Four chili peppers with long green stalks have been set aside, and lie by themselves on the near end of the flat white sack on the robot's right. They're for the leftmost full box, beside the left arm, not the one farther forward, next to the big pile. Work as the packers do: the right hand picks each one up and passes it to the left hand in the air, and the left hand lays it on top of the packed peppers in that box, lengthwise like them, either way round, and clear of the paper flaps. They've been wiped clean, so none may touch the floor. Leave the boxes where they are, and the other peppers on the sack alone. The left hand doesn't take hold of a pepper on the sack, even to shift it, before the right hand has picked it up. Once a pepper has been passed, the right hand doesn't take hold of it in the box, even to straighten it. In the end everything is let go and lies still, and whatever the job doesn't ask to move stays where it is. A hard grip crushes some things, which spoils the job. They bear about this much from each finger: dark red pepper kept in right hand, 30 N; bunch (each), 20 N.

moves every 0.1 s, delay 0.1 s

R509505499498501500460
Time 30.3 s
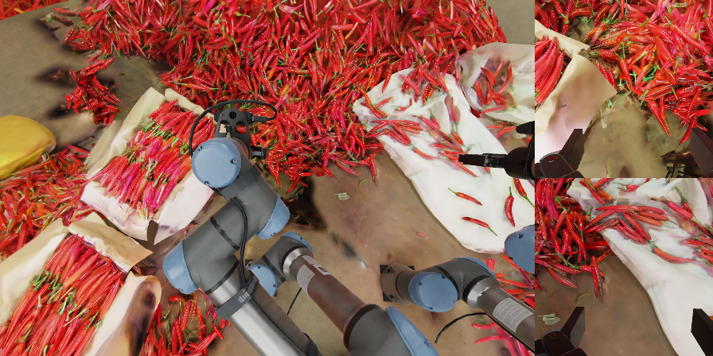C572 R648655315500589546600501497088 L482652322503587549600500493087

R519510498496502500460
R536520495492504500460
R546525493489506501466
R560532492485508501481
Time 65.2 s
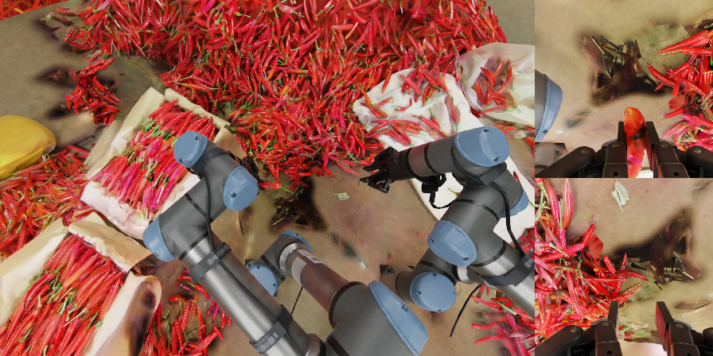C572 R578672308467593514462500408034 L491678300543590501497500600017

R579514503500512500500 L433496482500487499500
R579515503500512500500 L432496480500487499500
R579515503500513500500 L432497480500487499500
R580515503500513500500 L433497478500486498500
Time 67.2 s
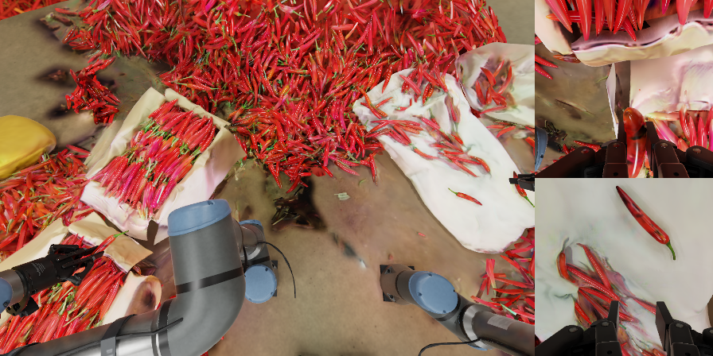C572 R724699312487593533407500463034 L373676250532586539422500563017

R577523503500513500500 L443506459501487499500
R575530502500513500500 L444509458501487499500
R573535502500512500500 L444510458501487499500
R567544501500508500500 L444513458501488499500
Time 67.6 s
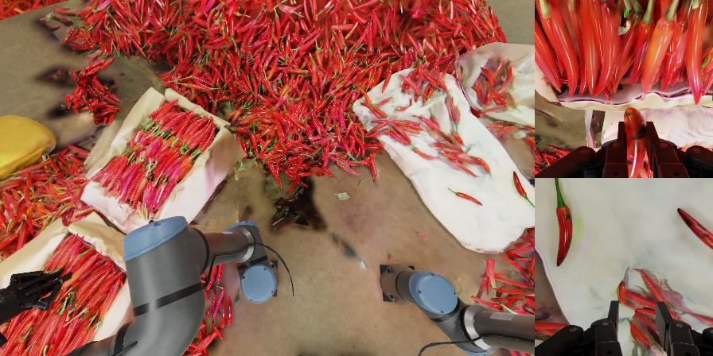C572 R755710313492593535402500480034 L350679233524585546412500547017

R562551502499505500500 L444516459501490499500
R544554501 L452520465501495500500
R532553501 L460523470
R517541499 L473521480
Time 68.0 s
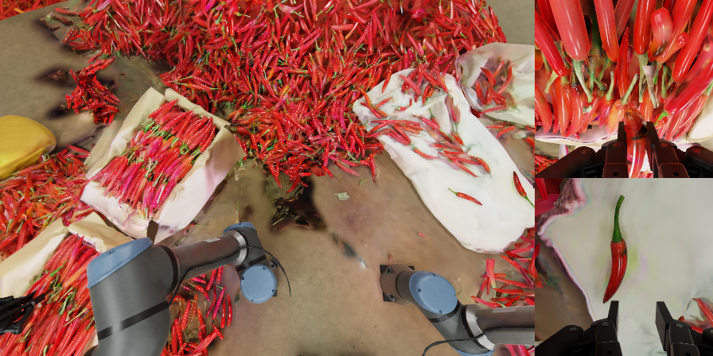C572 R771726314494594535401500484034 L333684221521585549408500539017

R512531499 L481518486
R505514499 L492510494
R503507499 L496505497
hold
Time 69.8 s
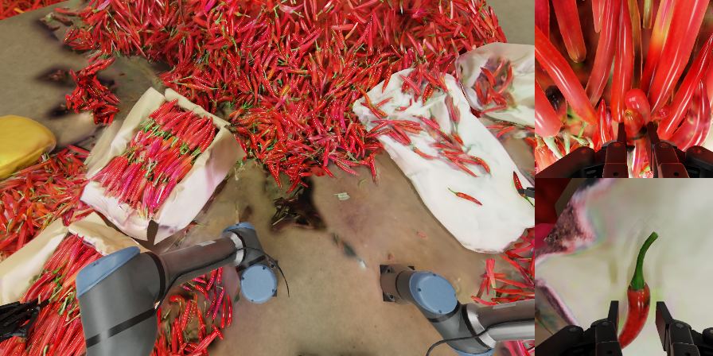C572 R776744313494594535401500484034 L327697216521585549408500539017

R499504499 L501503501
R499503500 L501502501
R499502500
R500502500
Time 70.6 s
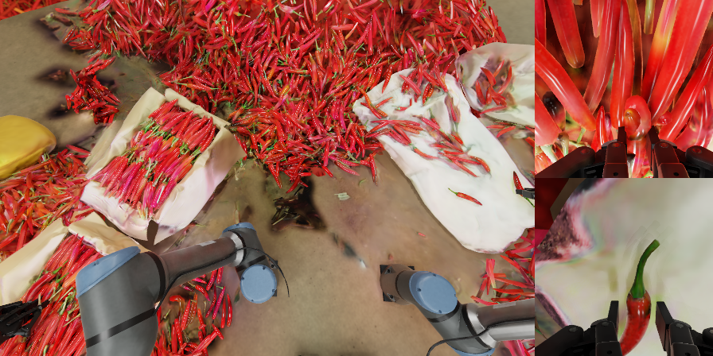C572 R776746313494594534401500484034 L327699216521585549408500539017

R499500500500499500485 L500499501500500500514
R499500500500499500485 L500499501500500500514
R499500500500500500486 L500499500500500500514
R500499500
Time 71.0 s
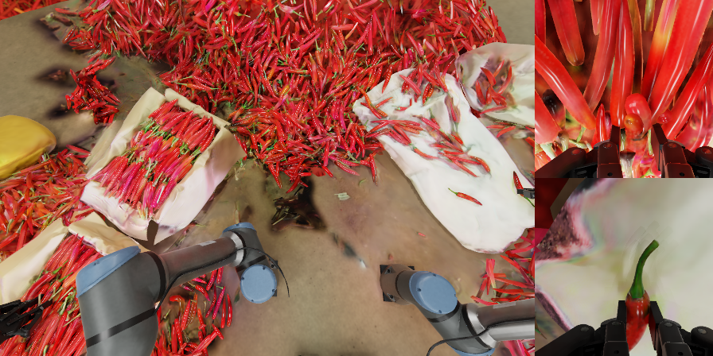C572 R775746313494594534401500483020 L327698217521585549408500539029

L500495499
L499491499
R500494500 L500483500
R499490500 L500478500
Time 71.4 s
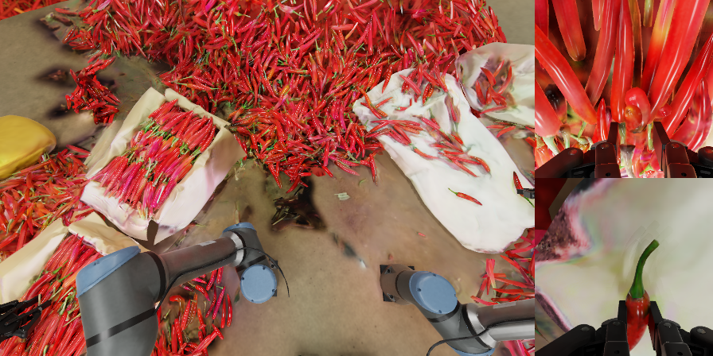C572 R775746313494594534401499484020 L327696217521585549408500540031

R497482500 L501471503
R496477501 L502467506
R495469501 L503470509
R495466501 L504475511
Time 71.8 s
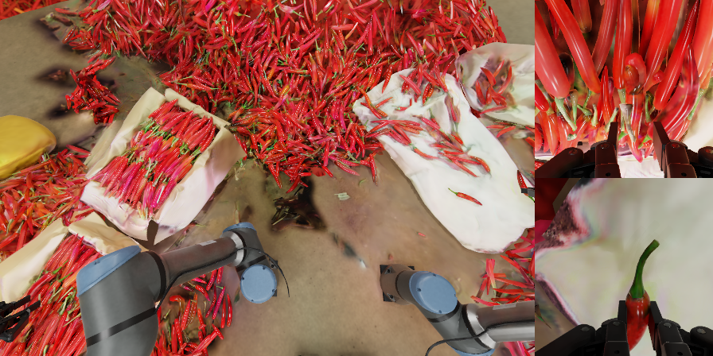C572 R774739313494594534401499484020 L327686218521585549408500540031

R495468500 L503483509
R495472501 L503487507
R496480501 L501493504
R497485501 L500496502
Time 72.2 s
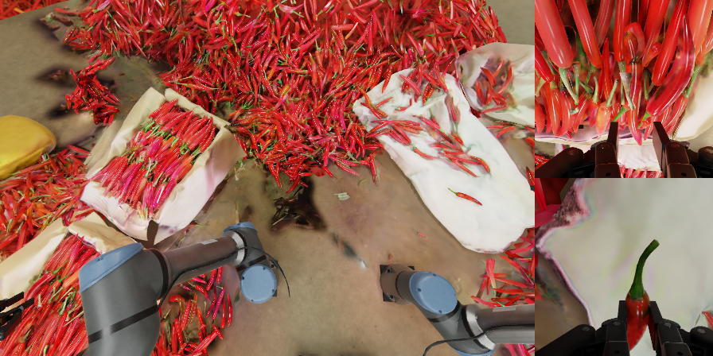C572 R772729313494594534401499484020 L329680221521585549408500540031

R499493501
R500496501
hold
hold
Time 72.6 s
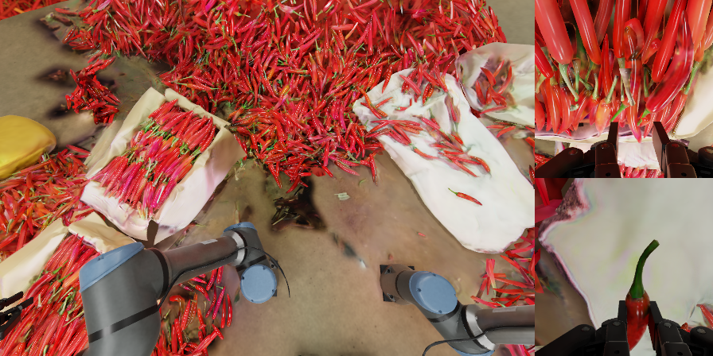C572 R772726313494594534401500484020 L329680221521585549408500540031

hold
R491495500500498500500 L507500505500501500517
R482491500500497500500 L515500510500502500517
R464483499500492500500 L529498521499506500517
R453479499500490500500 L538497526499509500506
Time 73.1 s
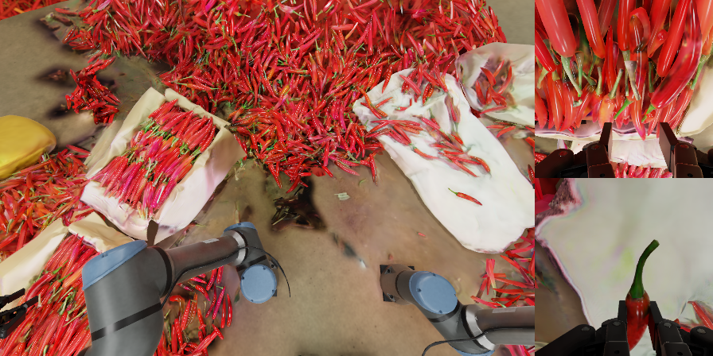C572 R768724313493594534402500481020 L332680223522585548409500541045

R439473498501485500500 L549496534499512500500
R432471498501484500500 L554496537499513501500
R427470498501483500500 L558495541498514501500
R426472498501483500500 L558496540498514501500
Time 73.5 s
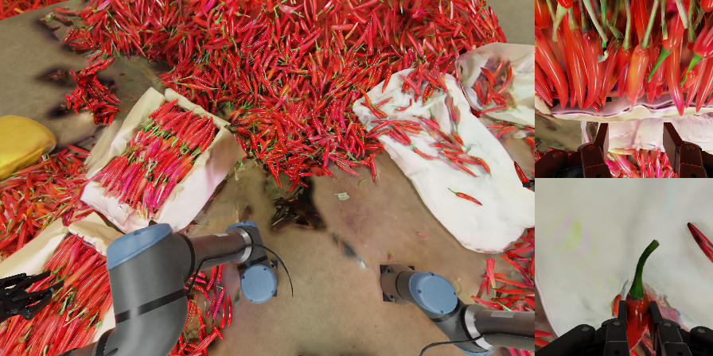C572 R746714313487593533407500464020 L350678236528585544416500554048

R426475498501483501500 L558496540499514501500
R425476498501483501500 L558496539499514501500
R425478498501483501500 L558496539499514501500
R424479497501483500500 L558496538499514501500
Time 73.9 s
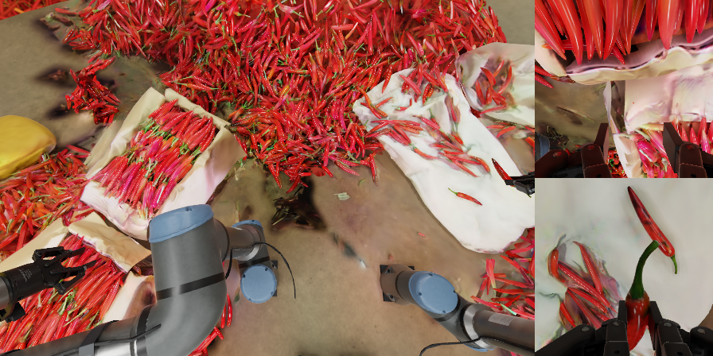C572 R718704313480593531417500445020 L371677250534586537427500568048

R424482497500483501500 L559496537499514502500
R423483497500483501500 L559496537499514502500
R423485497500483501500 L560496536499514502500
R423486497501483501500 L560496536499514501500
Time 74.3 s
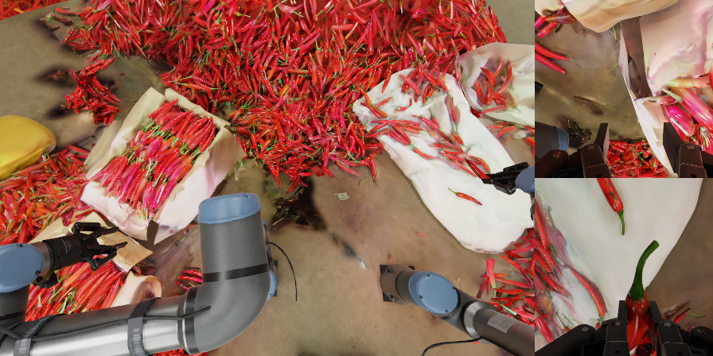C572 R690697312473593526431500428020 L393675264539587529440500580048

R423488497501483501500 L561496534499515501500
R422489497501483501500 L561496534499515501500
R422491497500483501500 L562496532499514501500
R422492497500483501500 L563496532499514501500
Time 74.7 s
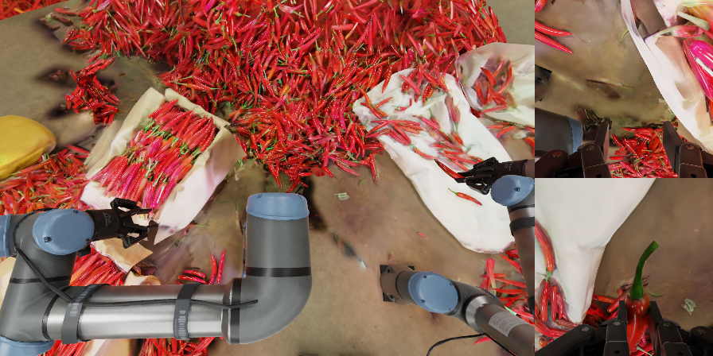C572 R662692312467592521448500415020 L415674276542588521456500590048

R422493497500483501500 L563496530499514501500
R422493497500483501500 L563495529500514502500
R423493497500483500500 L564495527500514502500
R423493497500483500500 L565495527500514501500
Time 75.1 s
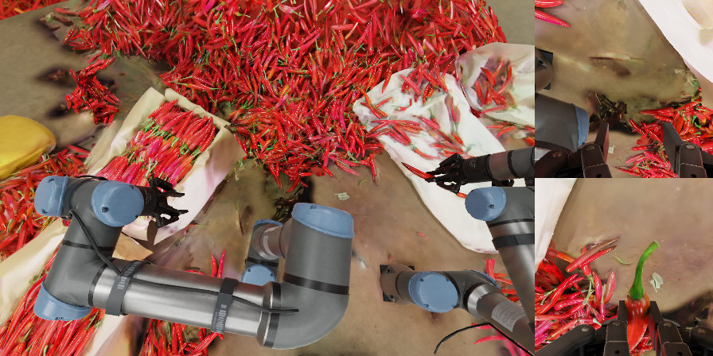C572 R633689311462592513468500405020 L439672287543589513473500596048

R423493497500483501500 L566496525499514501500
R423493497500483501500 L566496523499514501500
R422492498500483501500 L567496520500514502500
R422492498500483501500 L567496519500514501500
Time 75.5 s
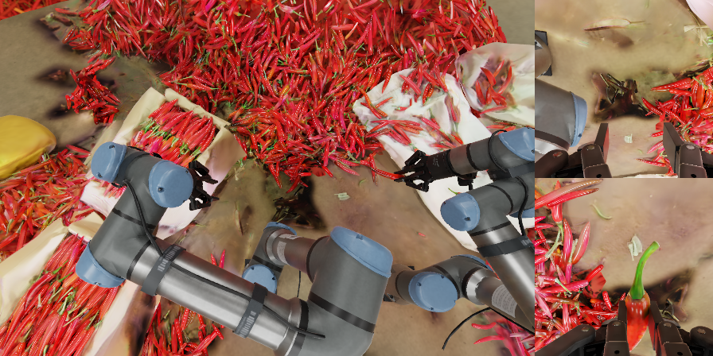C572 R601686310459591503492500400020 L466670297543590503493500600048

R422492498500483501500 L567497519500511501500
R422492497500483501500 L567499519500508501500
R422492497500484501500 L568502518500504501500
R423492498499484501500 L568504517
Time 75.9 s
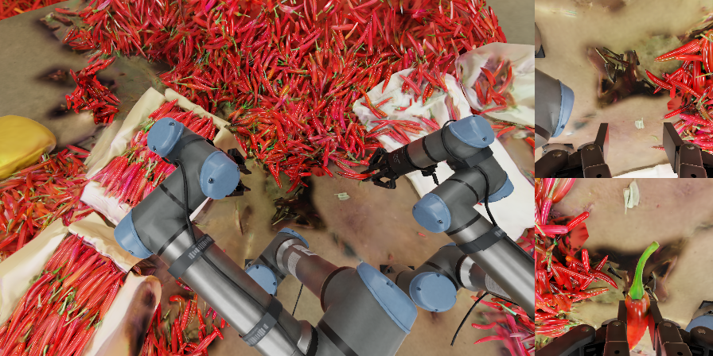C572 R576683310458591496511500401020 L488669303542591499504500600048

R422492498499488501500 L562508514
R422493498500491500500 L557511512
R431494498500497500500 L546515508
R440495498 L539517505
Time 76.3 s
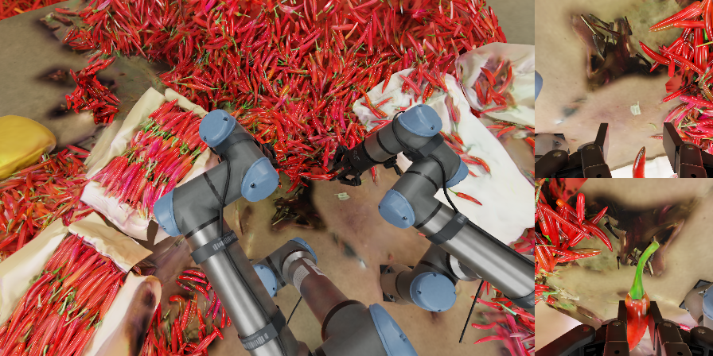C572 R548680309459590489525500403020 L510672308542591498504500600048

R457496499 L528518502
R468498499 L522517500
R485499500 L514513500
R494500500 L510510499
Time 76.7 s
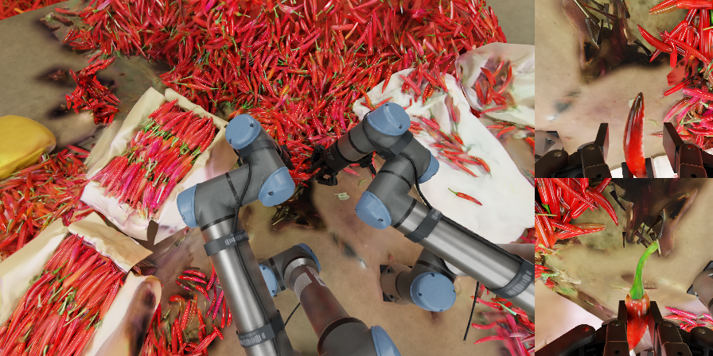C572 R532678309459590489526500403020 L520678308542591498504500600048

L505505500
L503503499
hold
hold
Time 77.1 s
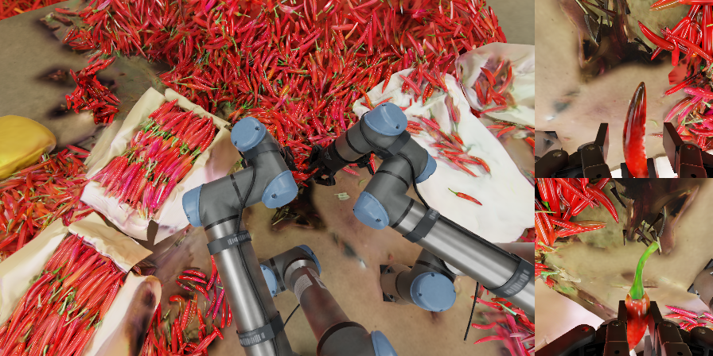C572 R532678309459590489526500403020 L522680308542591498504500600048

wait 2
L500500499500499499469
L500500498500497499469
L499500498500497500469
L500501499500499500483
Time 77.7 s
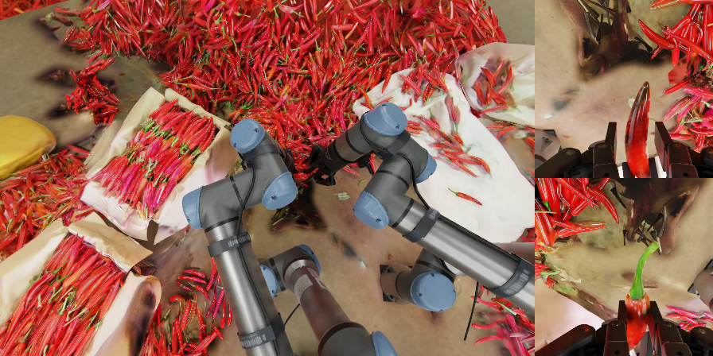C572 R532678309459590489526500403020 L522680308543590499503500600027

L499501500
hold
hold
hold
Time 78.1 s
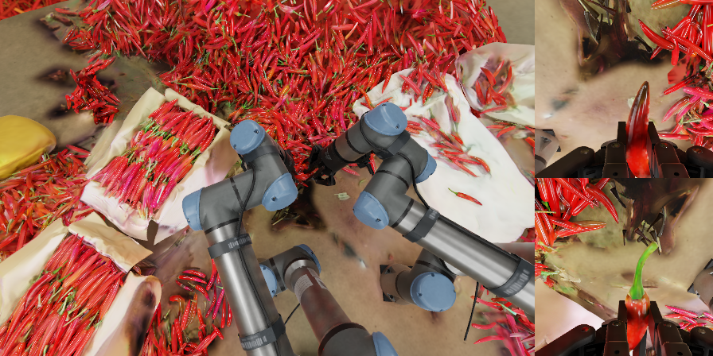C572 R532678309459590489526500403020 L522680308543590499502500600018

hold
R500500500500500500513
R500500500500500500513
R500500500500500500512
hold
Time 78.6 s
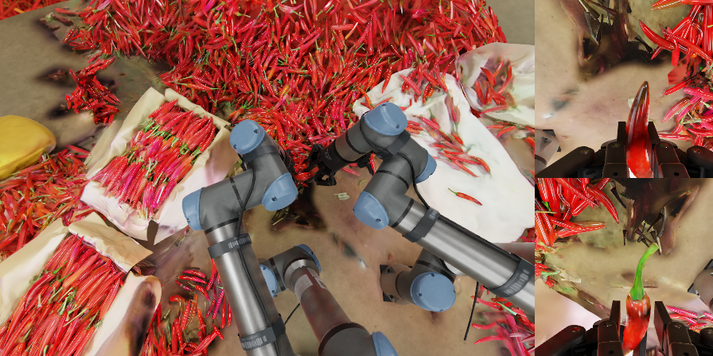C572 R532678309459590489526500403032 L522680308543590499502500600018

R504491501
R508483502
R525478503 L491499497
R538479502 L481498495
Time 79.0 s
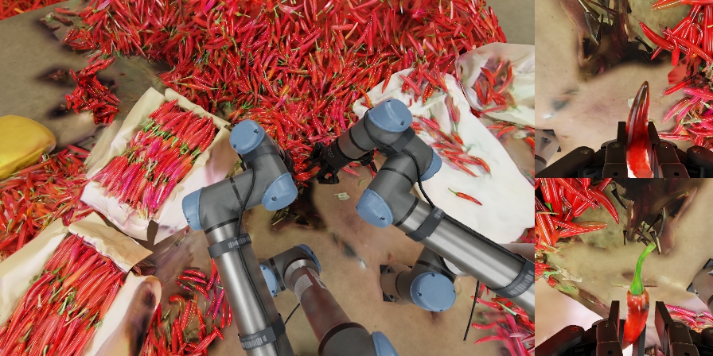C572 R534675310459591489526500403032 L522680308543590499502500600018

R557487501500503501500 L462497491
R565496500500506501500 L451495488
R572506499500508501500 L436494484500496500500
R571509499499507501500 L429494483500492500500
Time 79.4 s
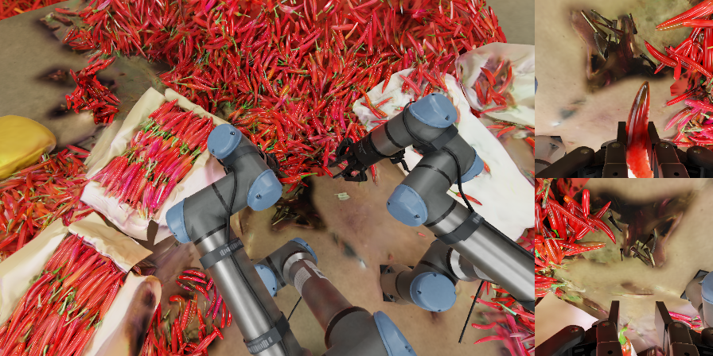C572 R554671310458590491521500402032 L508679304543590499502500600018

R571513498499507502500 L424494481500489500500
R570514498499507502500 L425494480501489500500
R570516497500508502500 L425494478501489500500
R570517497500507501500 L425495478501489499500
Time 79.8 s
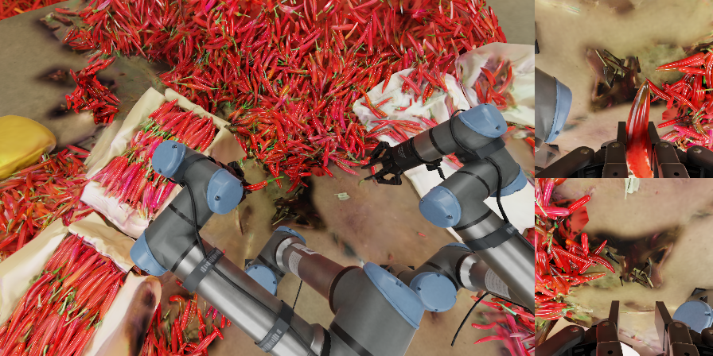C572 R580675310455589495512500401032 L481678297543590505489500599018

R570518497500507502500 L425496476500489499500
R569518497500507502500 L426496475500489499500
R569518497500508502500 L427497472500489500500
R569518497500508501500 L428497471500489500500
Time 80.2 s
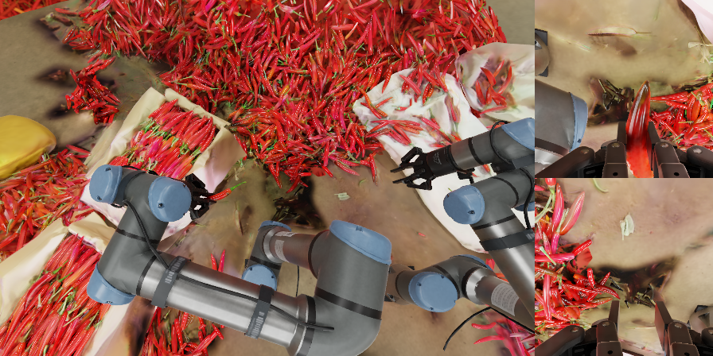C572 R606681309453588499502500400032 L453676289543590511475500597018

R569518498499507501500 L428497469500488500500
R569518498499507502500 L428497468500488499500
R569518498499507502500 L429498465501489499500
R569517498500508502500 L431499463501489499500
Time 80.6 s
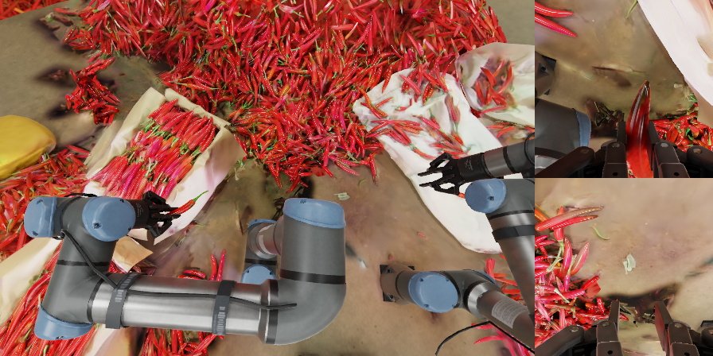C572 R632688308451587503493500400032 L426675278542589517461500592018

R569517498500507501500 L432500460501489500500
R569517498501507502500 L433500458500489500500
R569517498501507502500 L435501455500489500500
R569518498500508502500 L437502454500489499500
